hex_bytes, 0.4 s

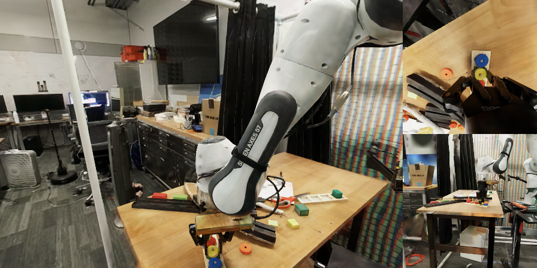R 25 477 481, 1 100 0, -99 1 -14, 36. Camera 508, 0 24 97, 100 2 0

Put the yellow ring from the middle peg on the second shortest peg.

7F97FC802800800800FF3
